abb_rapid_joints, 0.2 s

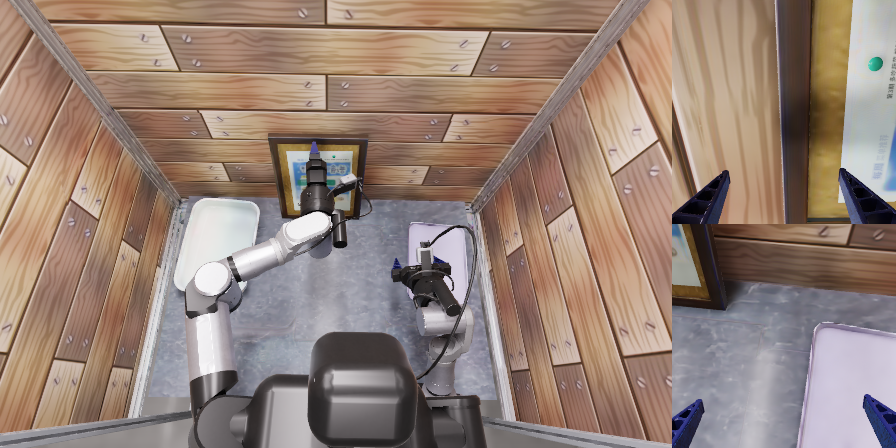R joints -11 -9 -7 -139 -14 88 -93, 439 -233 226, 81 9 -58, 14 -99 3, 103. L joints -87 37 -68 -80 3 67 92, 686 71 407, 98 2 -18, -18 1 -98, 72. Camera 62 21 1270, 42 -1 -91, 1 -100 2
T_ROB_R: MoveAbsJ [-11.1,-8.5,-7.5,-138.8,-13.7,87.8,-93.1], vmax, fine, tool0;
T_ROB_R: g_MoveTo 103.4;
T_ROB_L: MoveAbsJ [-86.9,36.7,-68.1,-80.1,3.1,67.2,92.4], vmax, fine, tool0;
T_ROB_L: g_MoveTo 72.2;

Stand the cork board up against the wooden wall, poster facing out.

T_ROB_L: MoveAbsJ [-89.1,42.0,-65.6,-93.3,7.6,75.7,94.9], vmax, fine, tool0;
T_ROB_L: g_MoveTo 103.1;
